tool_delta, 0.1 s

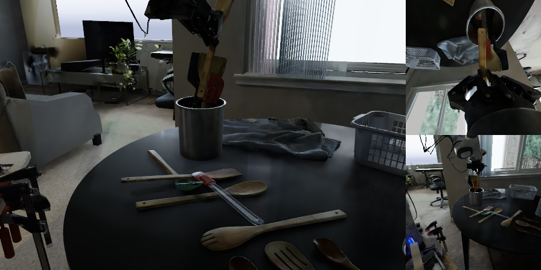R 23 49 880, 39 78 48, -78 0 63, 22. Camera 373, 0 34 94, 100 0 0

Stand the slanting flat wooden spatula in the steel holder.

R523497527500500500478
